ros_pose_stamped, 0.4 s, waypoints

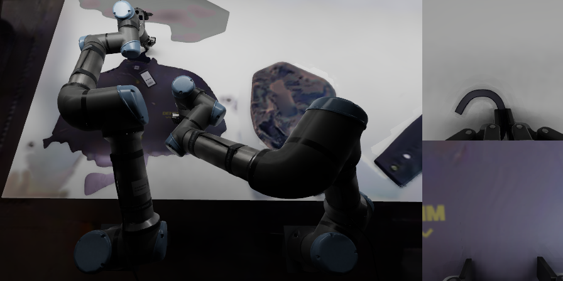R 497 102 12, 0 0 -100, -1 -100 0, 70. L 926 340 19, 31 -2 -95, -5 -100 0, 9. Camera 64 5 978, 35 1 -94, 1 -100 0
right_pose: {position: {x: 0.4968, y: 0.1023, z: 0.0115}, orientation: {x: -1.000, y: 0.003, z: -0.001, w: 0.001}}
right_gripper: {position: 0.0702}
left_pose: {position: {x: 0.9257, y: 0.3396, z: 0.0193}, orientation: {x: 0.988, y: -0.027, z: 0.155, w: 0.004}}
left_gripper: {position: 0.0092}

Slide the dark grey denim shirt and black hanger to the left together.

right_pose: {position: {x: 0.4959, y: 0.1086, z: 0.0105}, orientation: {x: -1.000, y: 0.003, z: 0.000, w: 0.000}}
right_gripper: {position: 0.0697}
left_pose: {position: {x: 0.9254, y: 0.3430, z: 0.0189}, orientation: {x: 0.988, y: -0.027, z: 0.155, w: 0.004}}
left_gripper: {position: 0.0047}
